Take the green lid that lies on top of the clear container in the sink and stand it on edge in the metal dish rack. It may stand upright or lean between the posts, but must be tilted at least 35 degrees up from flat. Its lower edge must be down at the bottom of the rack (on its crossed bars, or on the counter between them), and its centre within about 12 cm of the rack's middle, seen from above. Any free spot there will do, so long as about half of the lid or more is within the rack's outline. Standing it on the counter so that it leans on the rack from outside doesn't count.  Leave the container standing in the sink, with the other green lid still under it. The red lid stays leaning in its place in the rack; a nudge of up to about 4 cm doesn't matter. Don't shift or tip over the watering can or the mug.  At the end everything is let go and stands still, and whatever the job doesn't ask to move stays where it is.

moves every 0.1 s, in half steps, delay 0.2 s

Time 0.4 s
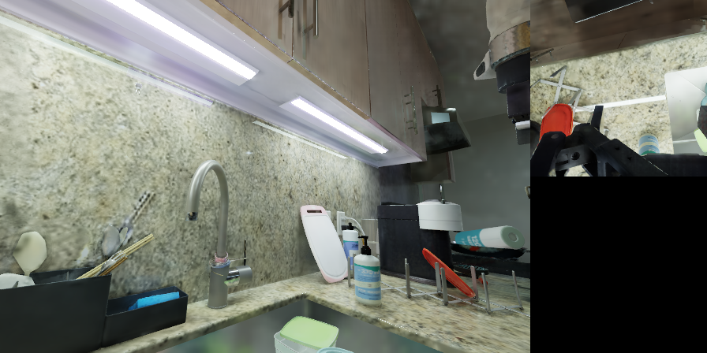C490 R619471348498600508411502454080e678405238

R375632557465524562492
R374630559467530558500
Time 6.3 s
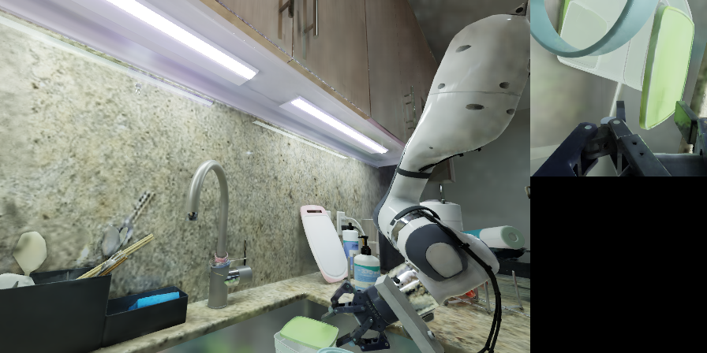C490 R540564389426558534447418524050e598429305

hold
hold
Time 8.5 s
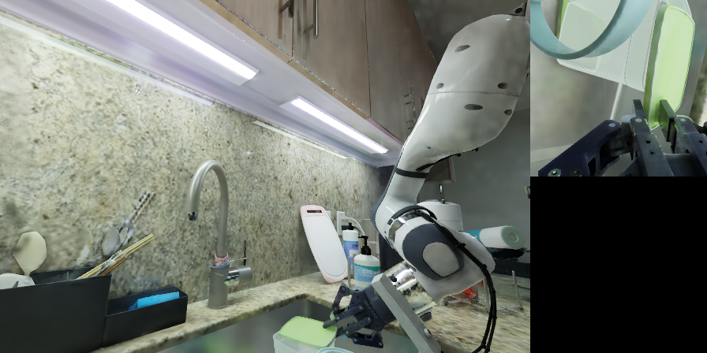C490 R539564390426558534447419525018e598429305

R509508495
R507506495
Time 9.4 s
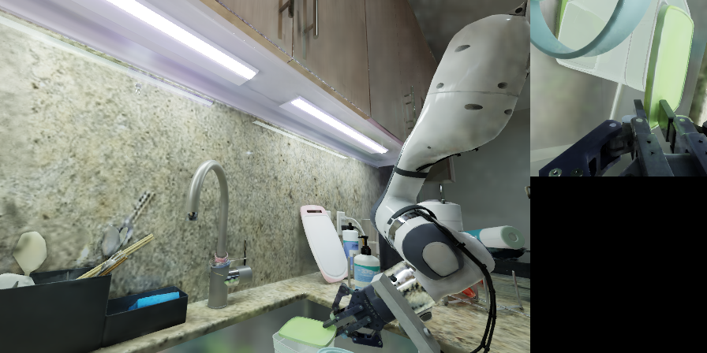C490 R539564390426559534447419526018e598429305

R485436506
R480412509
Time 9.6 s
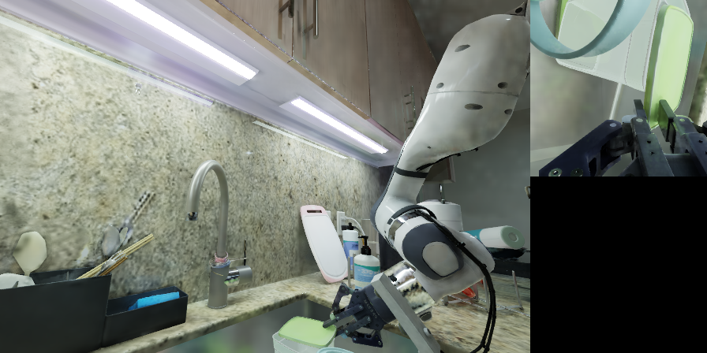C490 R539564390426559533447419525017e599429305

R485390508500502500484
R487376504500502500487
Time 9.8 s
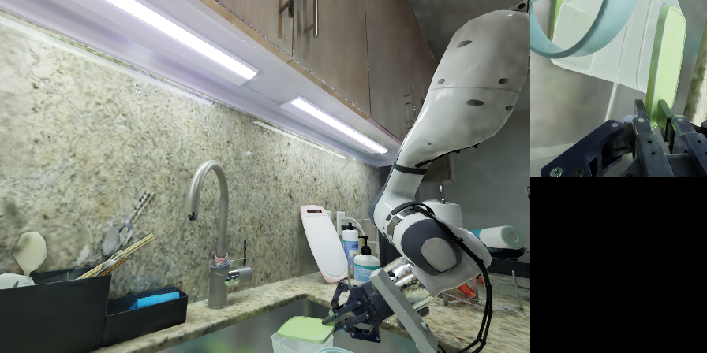C490 R538560390426559533447419525013e600426304

R499382496500502498490
R503390490502500500493
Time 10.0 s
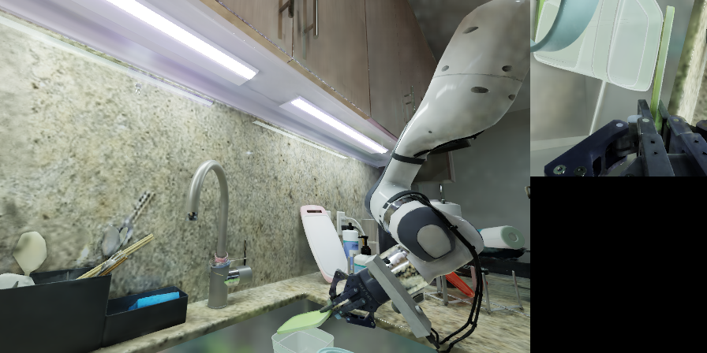C490 R537555391426559533446419525008e602424303

R528392486503488492493
R553394485507474483493
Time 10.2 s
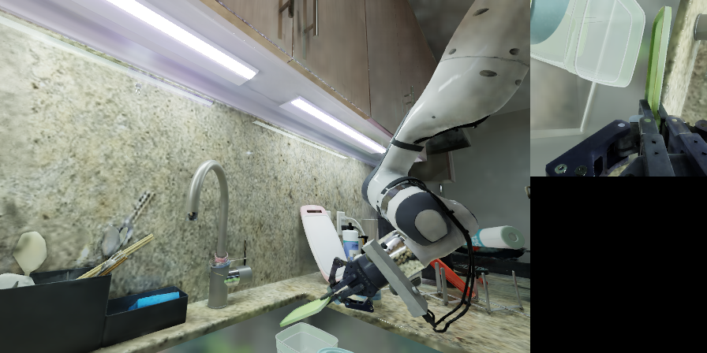C490 R538547392428561533445421525007e606419301

R578394489508462473493
R594392491510456469494
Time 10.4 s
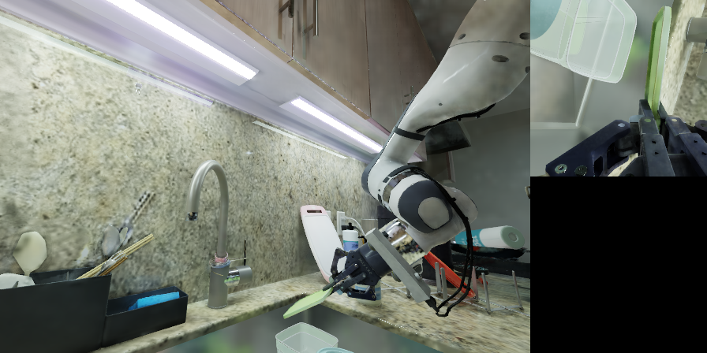C490 R541542391429565529439424521005e610415299

R600396490511452467495
R601402486511450465495
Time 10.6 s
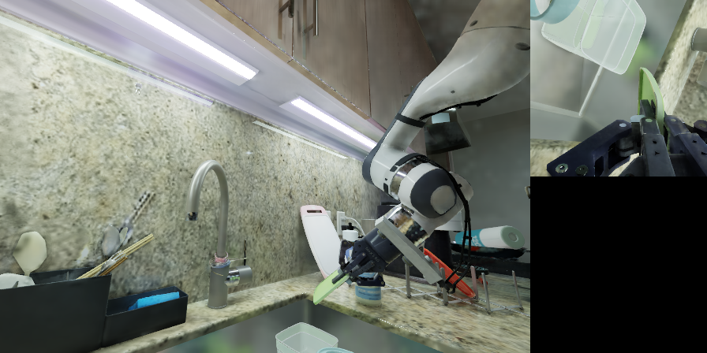C490 R548536391433571522429430511005e615411297

R600410482509450465495
R596414479509450465495
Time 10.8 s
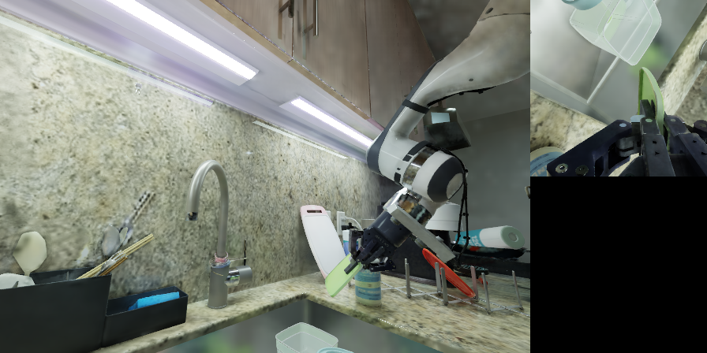C490 R557531391440578516421439498005e621407295

R594418479507448465495
R594422481505448464495
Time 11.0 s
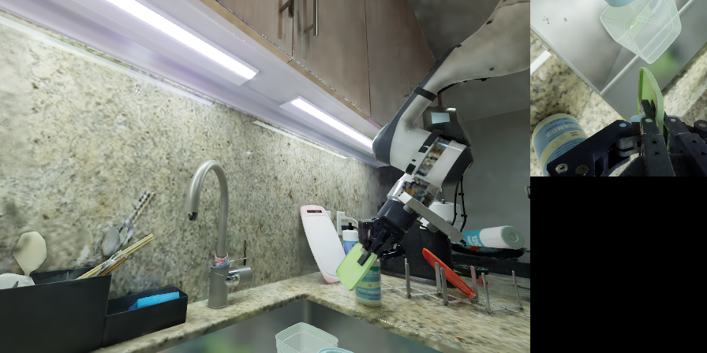C490 R565526392448585512415450485005e627404293

R597424488505446464495
R598426496505448464495
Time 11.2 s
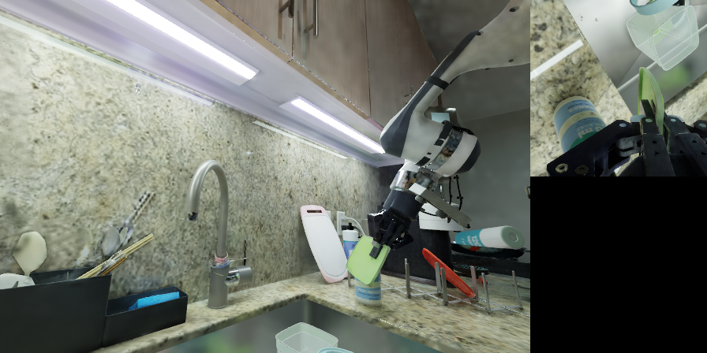C490 R573522392457590507413461471005e632401291

R602428510505448464495
R604428525505448462495
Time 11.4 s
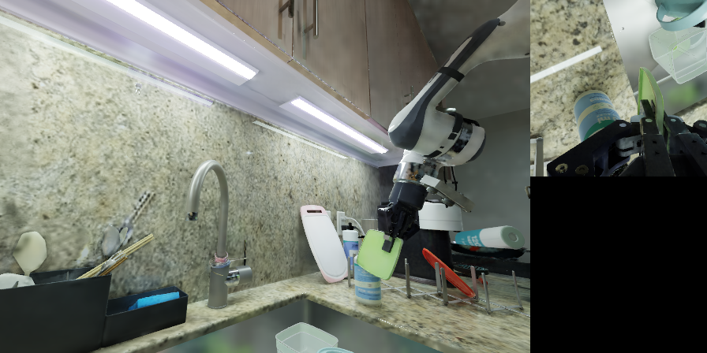C490 R582518391467594504414472458005e636400290

R608432550505448462495
R613436569506446460495
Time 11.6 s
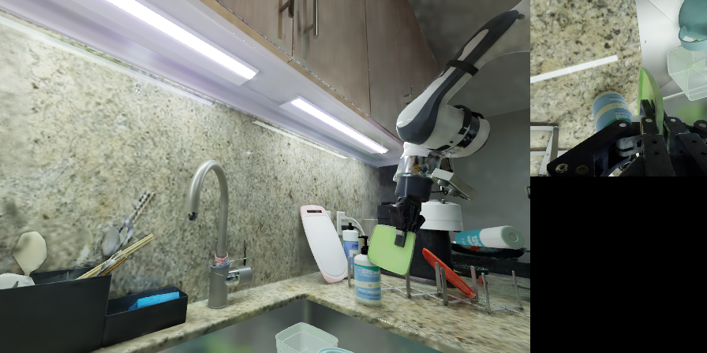C490 R590514393477597503417482446005e639399289

R614444593505446462495
R613454611503450462495
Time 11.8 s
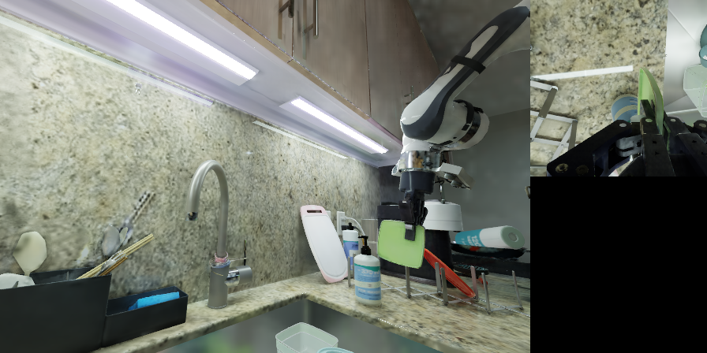C490 R599511396487599503424492436005e641399289

R599466615503456464495
R587474611503460466495
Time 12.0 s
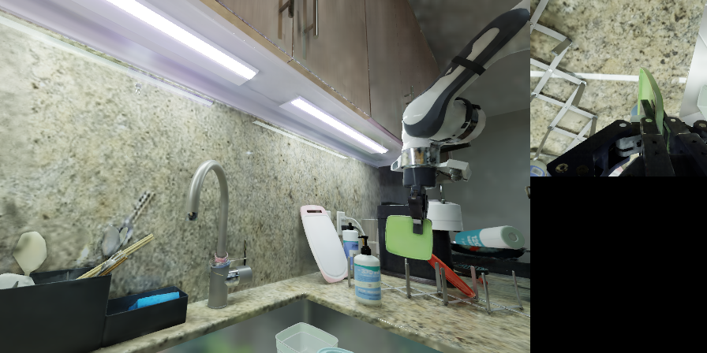C490 R608507403496600505432500427005e640400291

R562480590500468474495
R542480571499474480495
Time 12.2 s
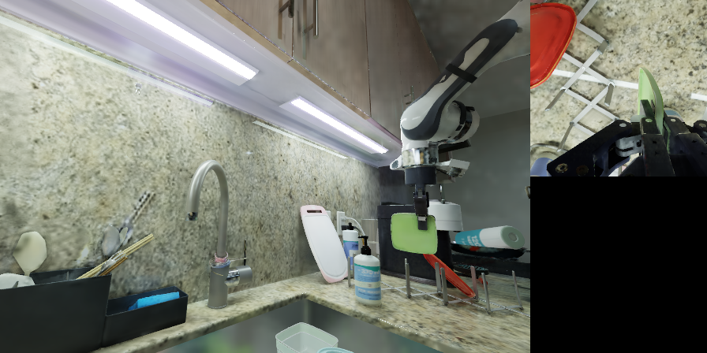C490 R616506411504600507440508421005e637401295

R522480546498484488495
R506480527497490493495
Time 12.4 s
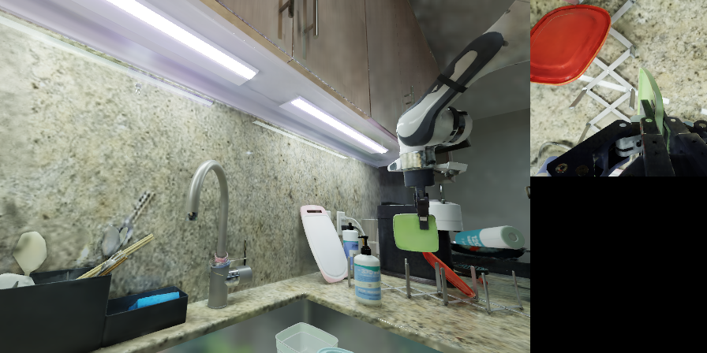C490 R621506416509599508445512417005e634403298

R498478514496494497495
R495478507496494499495
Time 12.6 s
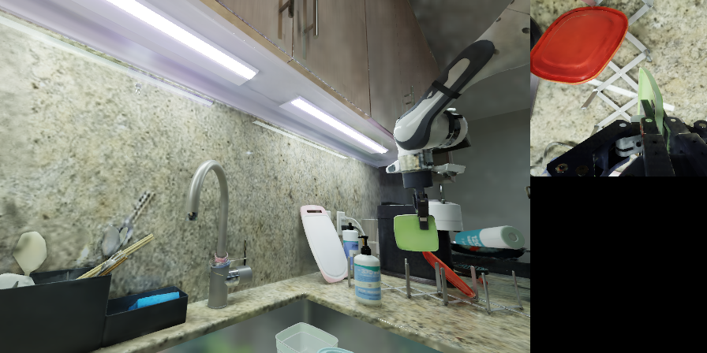C490 R622506419511599509448513416005e633404299

R495478505496496499495
R495478503496496499495
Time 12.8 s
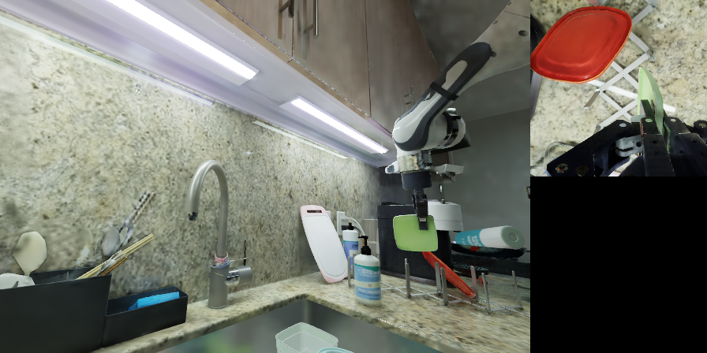C490 R622506419512599509448514416005e632405300

R497482504
R497488504
